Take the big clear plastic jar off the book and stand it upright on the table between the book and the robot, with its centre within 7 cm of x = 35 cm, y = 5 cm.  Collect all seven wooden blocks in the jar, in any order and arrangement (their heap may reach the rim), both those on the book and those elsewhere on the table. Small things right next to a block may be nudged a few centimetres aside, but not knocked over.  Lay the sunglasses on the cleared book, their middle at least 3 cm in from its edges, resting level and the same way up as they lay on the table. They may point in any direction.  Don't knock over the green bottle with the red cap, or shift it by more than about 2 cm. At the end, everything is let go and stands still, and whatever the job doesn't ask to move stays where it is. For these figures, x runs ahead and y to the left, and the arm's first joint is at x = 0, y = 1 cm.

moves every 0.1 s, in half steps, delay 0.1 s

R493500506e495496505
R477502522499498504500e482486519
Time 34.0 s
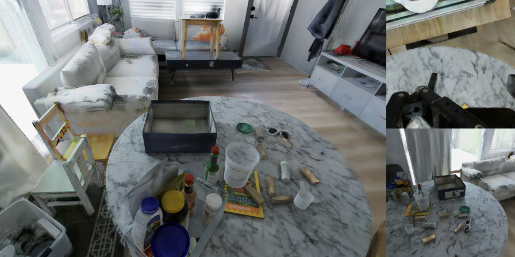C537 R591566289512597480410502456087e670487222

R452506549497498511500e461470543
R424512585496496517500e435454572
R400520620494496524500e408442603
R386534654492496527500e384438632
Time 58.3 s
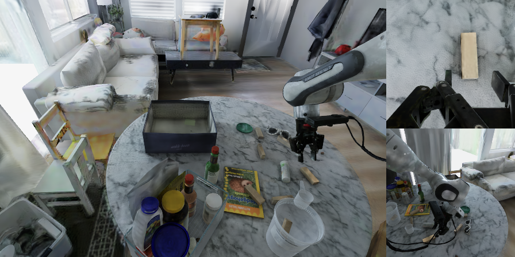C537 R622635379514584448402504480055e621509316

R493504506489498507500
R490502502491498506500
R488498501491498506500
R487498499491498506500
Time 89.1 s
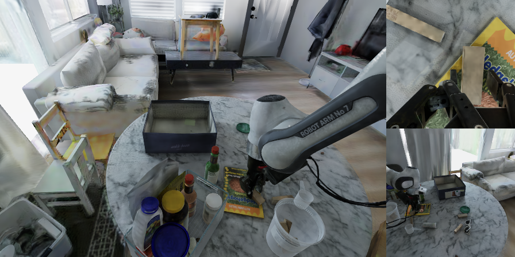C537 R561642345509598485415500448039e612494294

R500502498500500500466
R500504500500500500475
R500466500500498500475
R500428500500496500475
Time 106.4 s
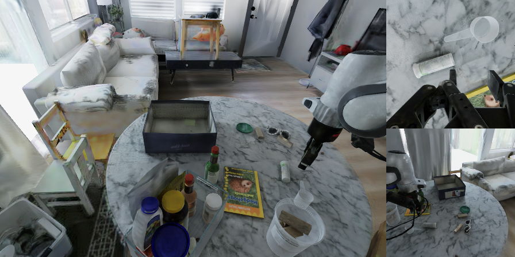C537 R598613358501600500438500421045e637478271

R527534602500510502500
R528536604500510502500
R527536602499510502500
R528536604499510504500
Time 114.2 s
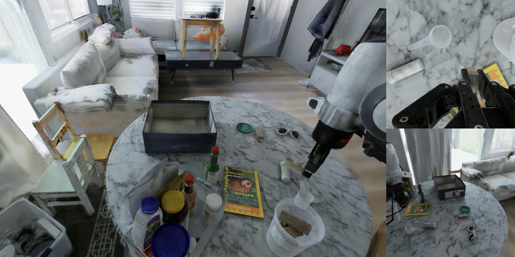C537 R587603335501600497433498426016e644476254

R468496397507498502490
R471498398507498502490
R473498406507498502490
R479500415507500502490
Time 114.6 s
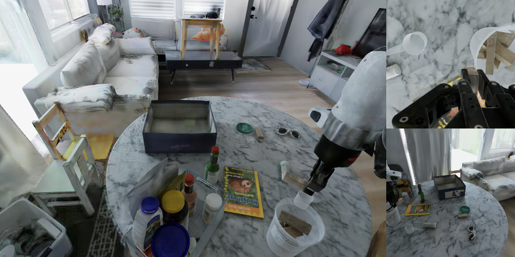C537 R581603321501600497436499423016e648476247

R484500428505500503490
R492500451505502503490
R496502460504502501490
R496504466504504501490
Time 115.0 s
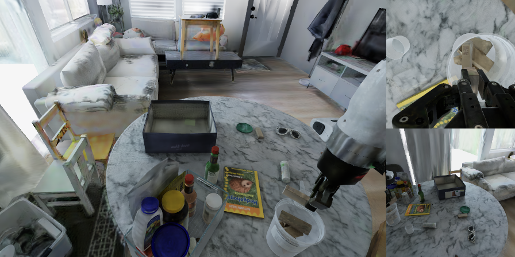C537 R577603311500600498437498422016e651477242

R496508466
R496508468
R497506472506502501490
R498506474507502502490
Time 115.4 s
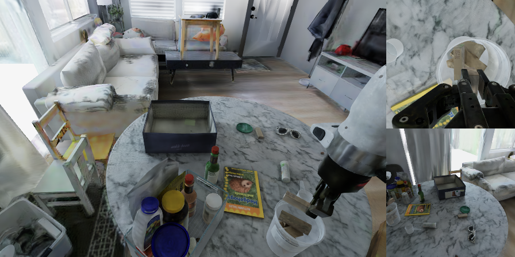C537 R576604308501600497438498422016e652477242

R496506476507502502490
R496506476507502502490
R498504482507502502490
R499502488507504504490
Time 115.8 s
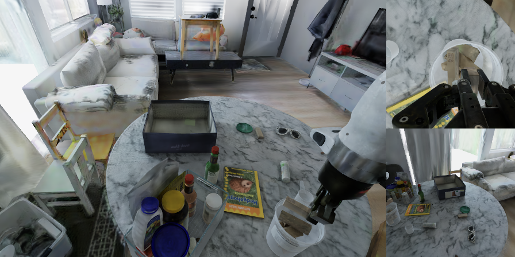C537 R575605305502600497438499421016e652477241

R501502494505504505490
R501502496505504505490
R501502498507504504490
R501502498507504504490
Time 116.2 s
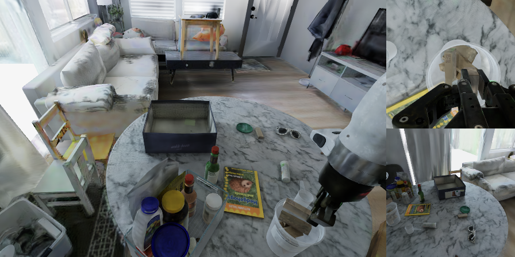C537 R575605304502600497438499421016e653477241

R503502497505504503490
R503500497
hold
hold
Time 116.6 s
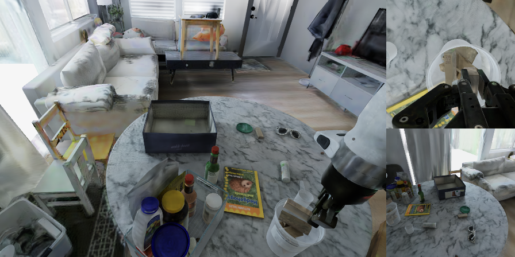C537 R576605304500600499437499422016e654477240

hold
hold
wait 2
R502532501
R505562503
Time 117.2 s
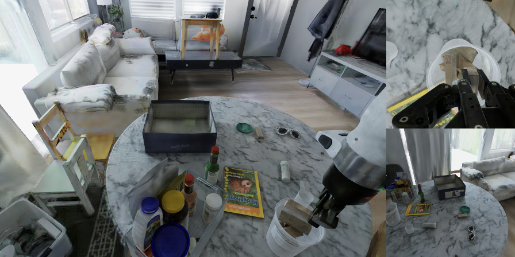C537 R576605304500600500437500423016e654478239

R507562502
R505558503
R501542504
R497528505500498498514
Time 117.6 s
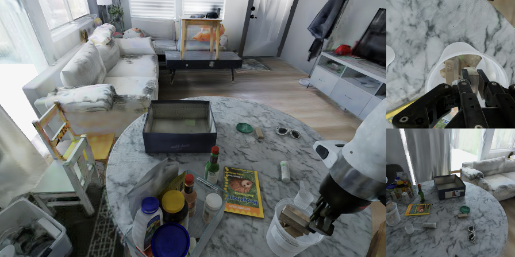C537 R577612304499600500437500423016e651477242

R497520505500498498508
R499512504500498498508
R501508506
R501482506
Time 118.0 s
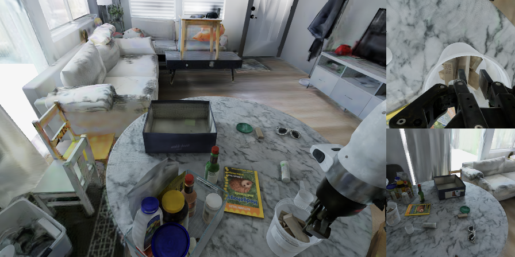C537 R576614303499600500437500422023e649476244

R502456508
R506436540500506498531
R513420569500514498531
R519442592497520497529
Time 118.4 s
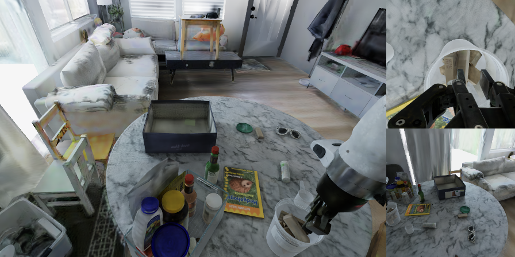C537 R575610306499600501436500423030e650477243

R523470603497522497521
R523498601495520495512
R521516600494520493500
R515526603494520493500
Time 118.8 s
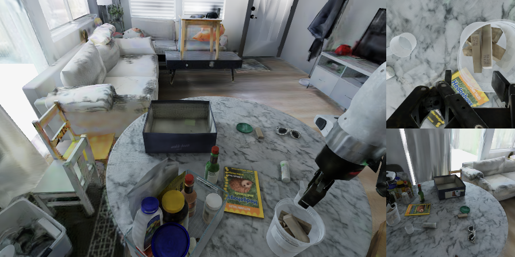C537 R578604319497600502428500430055e649476244

R510530609495520495500
R509532611495522497500
R509532613495522497500
R510532615497522497500
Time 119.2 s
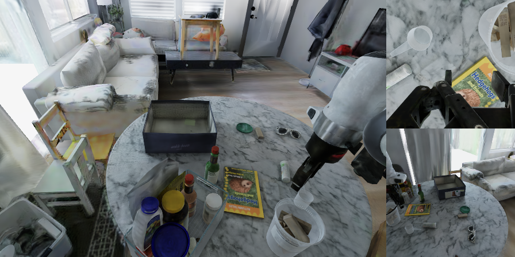C537 R580607332498600501421499438055e642476254

R508532615497520497500
R508532615497520497500
R510534615497520497500
R510534617497522497500
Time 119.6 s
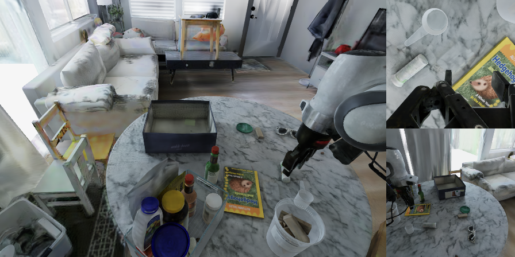C537 R582611348498600501415499448055e636477266

R512534616497522497500
R512534616499522496500
R512534616499520496500
R512534616499520496500
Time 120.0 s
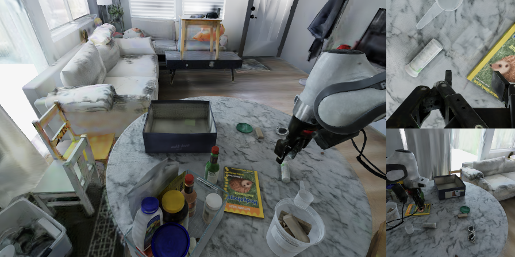C537 R584614363498600501409499458055e631480277

R515534618497520497500
R515534618497522497500
R516534615497522497500
R515534612495522495500
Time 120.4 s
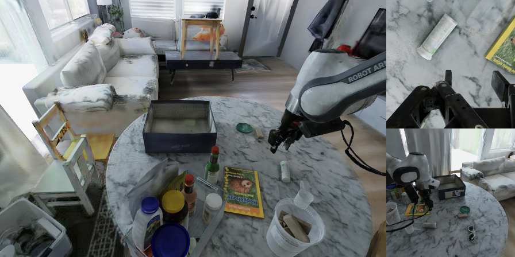C537 R585617376498600502406499466055e628484286

R515534610493522496500
R515534610493522496500
R515532610493522498500
R514534608493522498500
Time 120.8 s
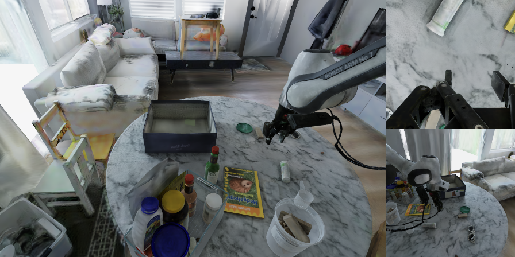C537 R587620391499600503403500476055e625490296

R514534608491522498500
R512534608491522498500
R512536608492524500500
R512538608492524500500
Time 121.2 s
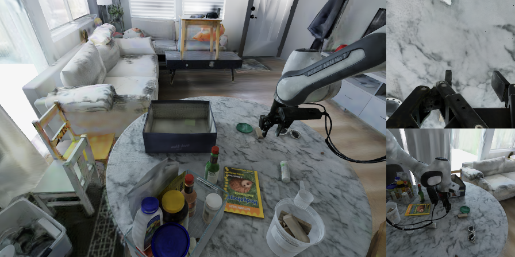C537 R589624405499600503401500487055e622498306

R513538602492522500500
R511532580493516498500
R508534566493514498500
R505534554494514499500
